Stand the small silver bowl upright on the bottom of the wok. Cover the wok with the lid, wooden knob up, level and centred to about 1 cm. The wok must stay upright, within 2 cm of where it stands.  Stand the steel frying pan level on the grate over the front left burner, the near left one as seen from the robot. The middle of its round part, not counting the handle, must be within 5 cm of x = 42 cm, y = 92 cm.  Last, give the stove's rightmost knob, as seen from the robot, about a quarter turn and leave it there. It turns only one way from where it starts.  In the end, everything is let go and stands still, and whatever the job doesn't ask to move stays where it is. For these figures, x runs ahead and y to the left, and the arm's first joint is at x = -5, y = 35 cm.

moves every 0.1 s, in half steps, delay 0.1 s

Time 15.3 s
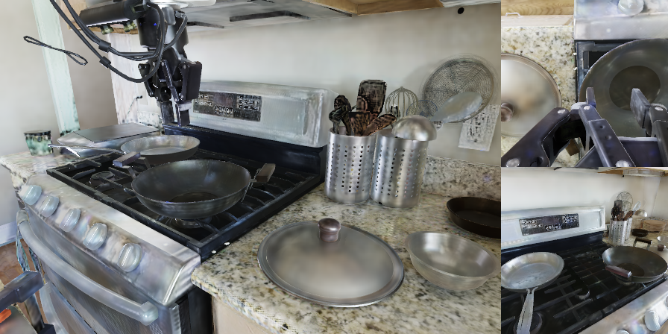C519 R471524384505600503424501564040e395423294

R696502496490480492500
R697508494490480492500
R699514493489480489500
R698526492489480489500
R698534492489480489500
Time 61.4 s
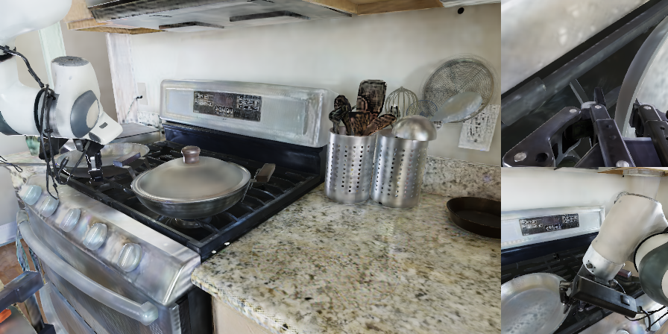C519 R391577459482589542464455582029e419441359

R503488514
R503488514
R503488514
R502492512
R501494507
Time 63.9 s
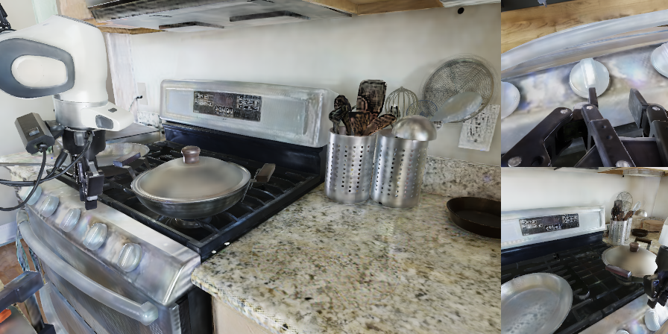C519 R416570398485599505434486574037e392423320

R645498404485470483500
R627500422486474486500
R607500438489478489500
R569498463494482493500
R539496484498486495500
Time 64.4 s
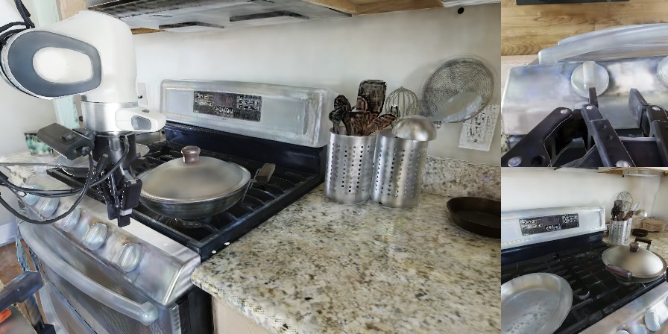C519 R438571381493600496425498566037e389424319

R520496498500488496500
R514494503500490496500
R514494503500490496500
R512494503502492496500
R511494505502494496500
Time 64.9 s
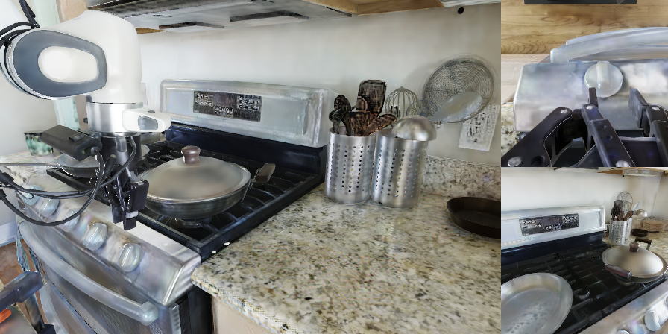C519 R441571379494600494423499564036e390424319

R510494506
R506496507
R504496506
R502498505
hold
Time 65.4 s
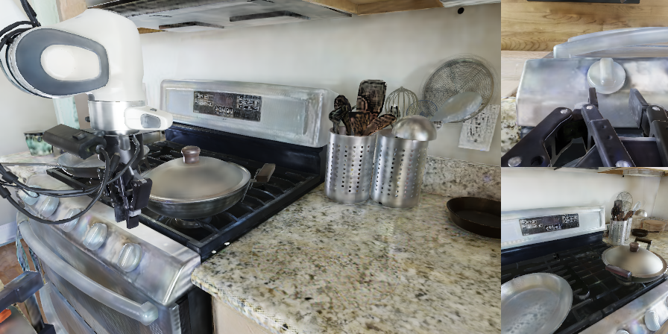C519 R442570379495600494422500562036e390424319

hold
hold
hold
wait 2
R491524490
R484548481
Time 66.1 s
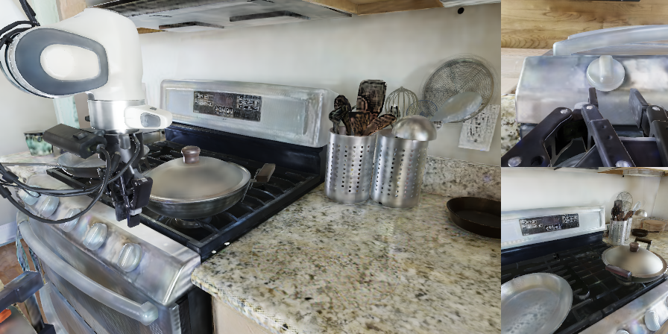C519 R442570380496600495422500562036e391424320

R474572474
R466590471
R468586478500502506500
R469576492503504510500
R469558507505506513500
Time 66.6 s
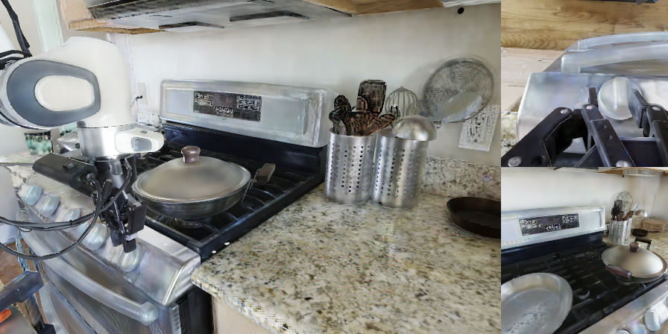C519 R441581373501600492420506560036e402423324

R470546516507508514500e682516498
R472534517507510514500e637516497
R475524514505510513500
R482512518505508509500
R488504519503506503500
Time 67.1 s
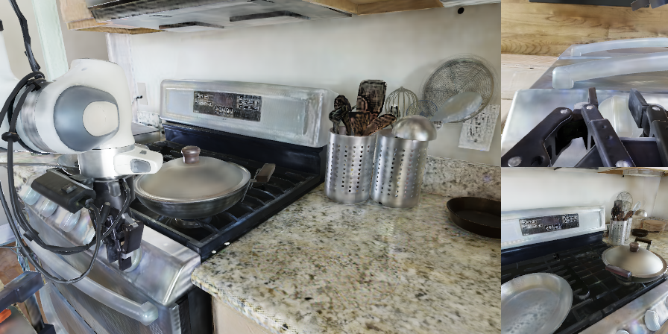C519 R438588373496600493420501561037e425424325

R493500517
R497500514
R498500510
R500500506
hold
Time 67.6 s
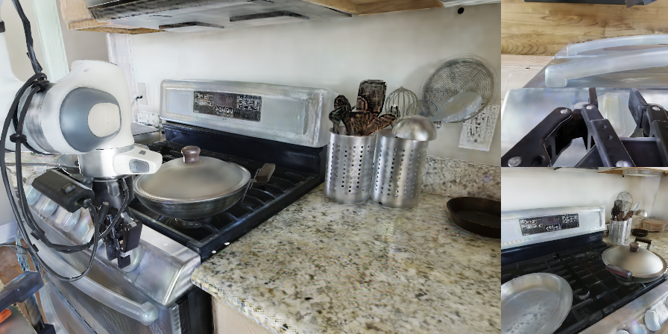C519 R437588375496600494422500562037e426425325

hold
hold
hold
hold
hold
R502500496499500502464
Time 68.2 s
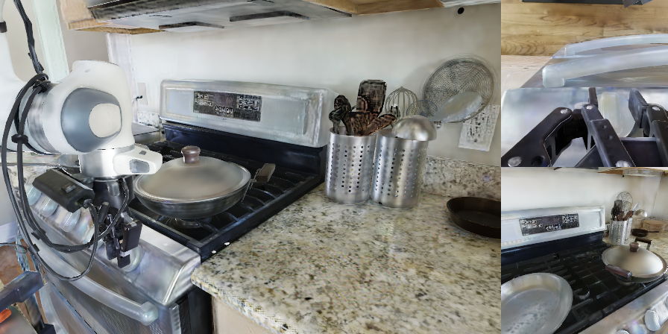C519 R437588375495600495422500562037e427425325

R502500496499500502464
R501500498499500502467
R498500499500498500476
R499500497495492496482
R500500496491488490482
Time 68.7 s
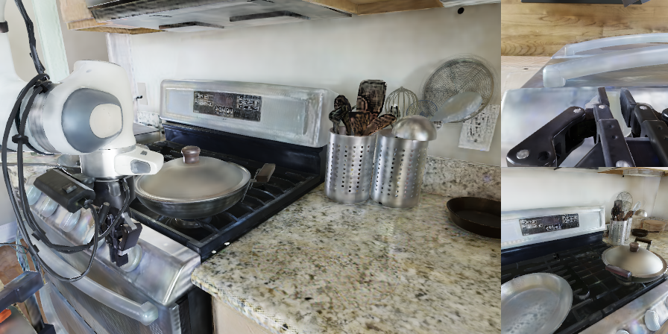C519 R437588375495600495422499563018e427425325

R502500496484476481482
R502500496476470473490
R502500494472464467490
R502500494471462465490
R502500494469462464490
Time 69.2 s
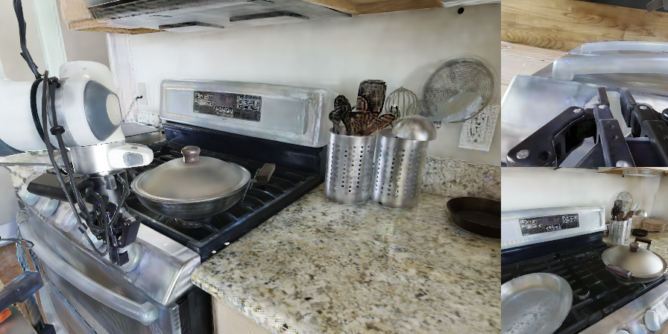C519 R438588375509599485415515550018e426425327

R502498494469462464490
R502498494469462464490
R503498497472462463490
R503498497472462463490
R503498497472462463490
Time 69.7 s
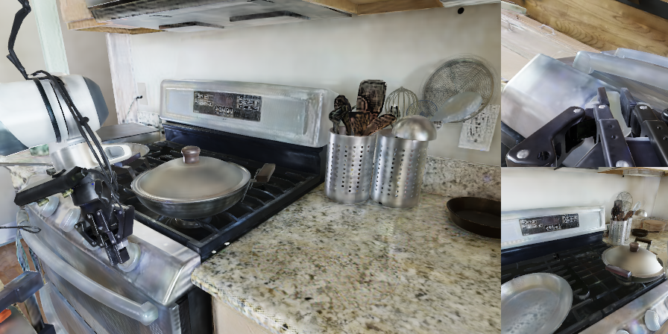C519 R438588375534590474412541524018e427428334

R503498497472464463490
R503498497470464462490
R503498497470462462490
R503498497470462462490
R503498497472462463490
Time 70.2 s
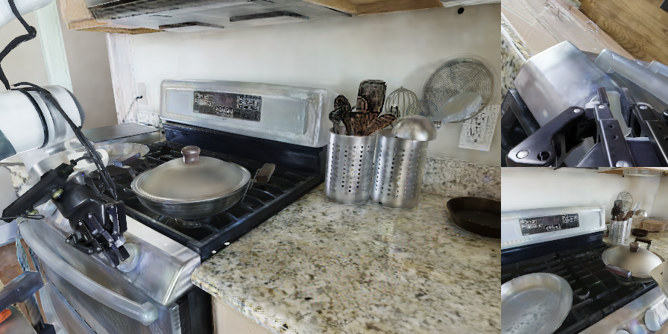C519 R439588374559575471421560495018e430434345

R503498497472462463490
R502496496473462461490
R501496498471462460490
R501496498471462460490
R501496498471464460490
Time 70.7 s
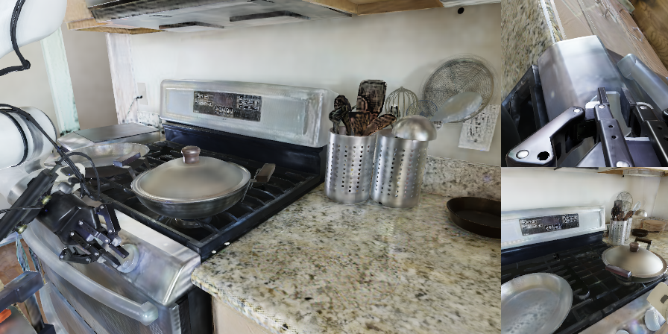C519 R439587374580556476440573467018e428443358

R501496498475468466490
R501498498479474472490
R501498498486482481490
R499498497492490488490
R500500496494494493490
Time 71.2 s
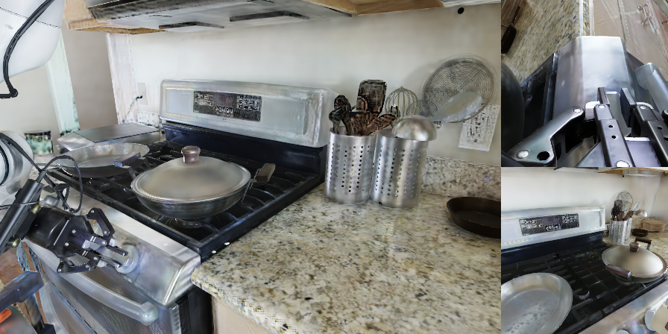C519 R440587375591539485459576450018e424451368

R500500496495496496490
R500500496495496496490
R500500496495496496490
hold
hold
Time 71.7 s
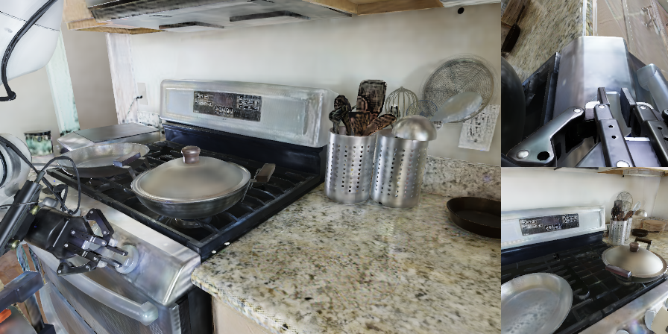C519 R440587375592537486461576448018e423452369

hold
hold
hold
hold
hold
R500500496500502500532
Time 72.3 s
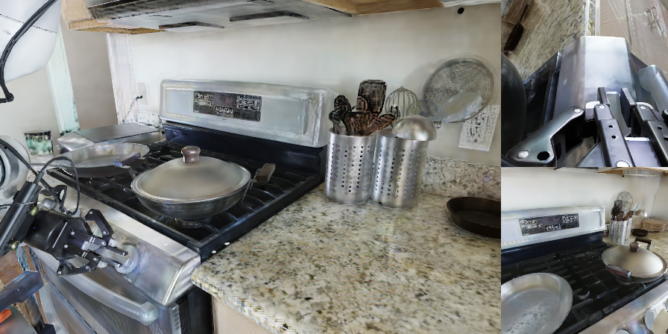C519 R440587375592536487463576447018e422453370

R500500496500502500532
R500500496500502500531
R502496501502502501522
R502492505503502499514
R503490508
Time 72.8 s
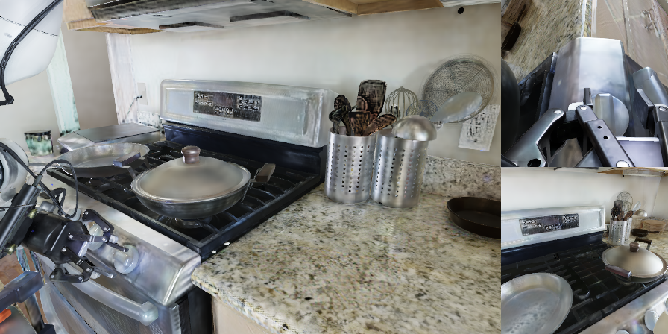C519 R439588373592536486462575446048e422454370

R503490508
R503492508
R504492506
R503494503
R502496501
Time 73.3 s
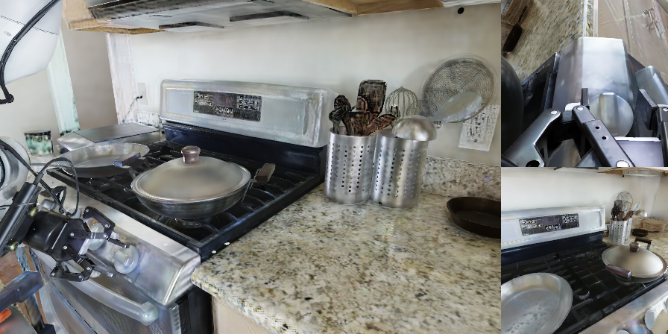C519 R439587374592536486462576447050e422453370

hold
hold
R488484487
R478466474
R467430476507508509500
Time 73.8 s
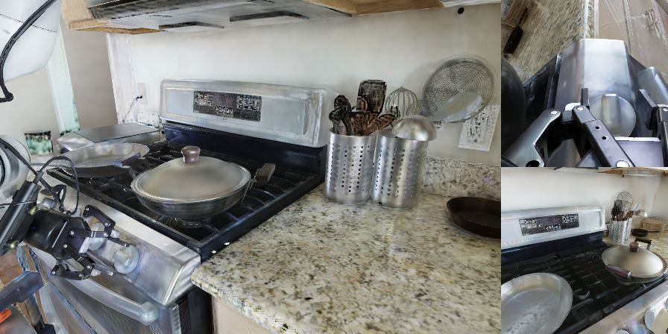C519 R439586373592536485462576447050e422451368

R461398484516516519500
R469390496521518524500
R483392506521516524500
R498424506514508514500
R504454502508500507500
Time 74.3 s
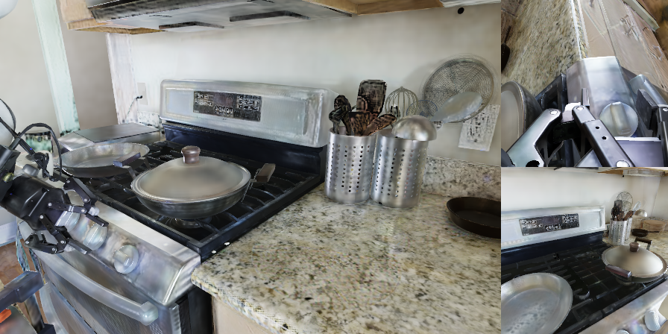C519 R432572371585546477448575460050e419436353

R503482499502496505500
R499500497498496506500
R496506498498496506500
R495506502498496506500
R495504502498496506500
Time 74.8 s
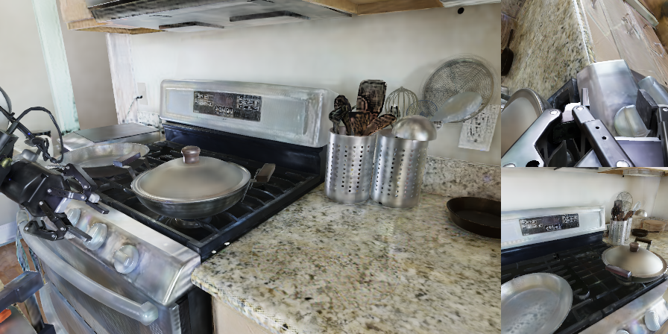C519 R433567371585548477447576462050e415430344

R497502503
hold
hold
hold
hold
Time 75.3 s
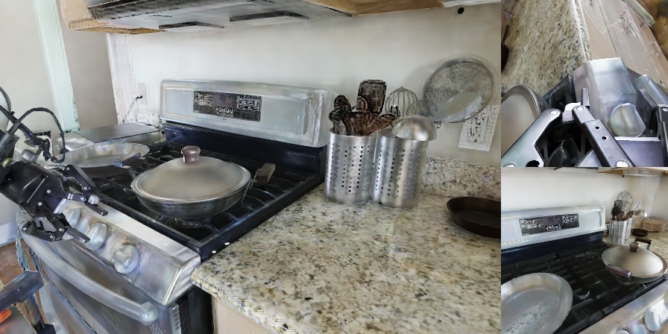C519 R432568371584549478446574461050e415430343

hold
hold
hold
hold
hold
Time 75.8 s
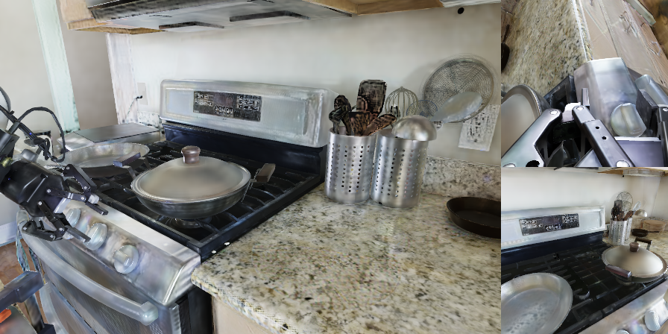C519 R432568371584549478446575461050e415429343

hold
hold
hold
hold
hold
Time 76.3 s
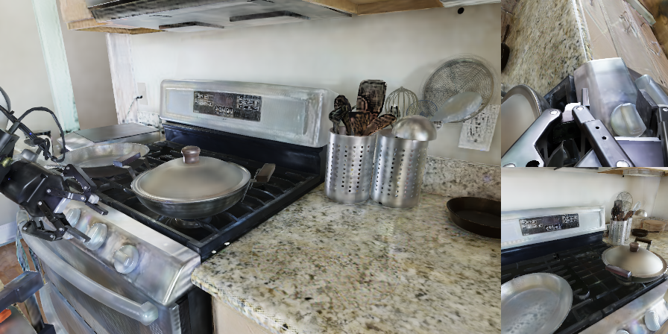C519 R432568371584549478446575461050e415429343

hold
hold
hold
hold
hold
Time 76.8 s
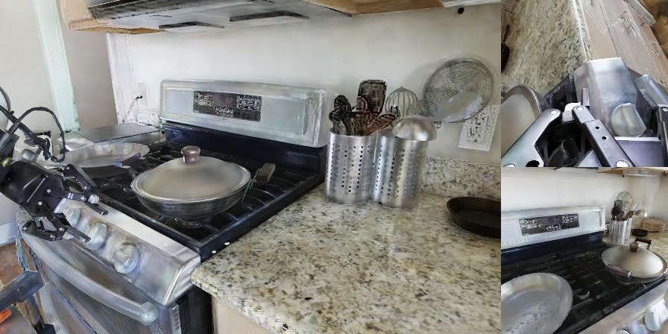C519 R432568371584549478446575461050e415429343

done
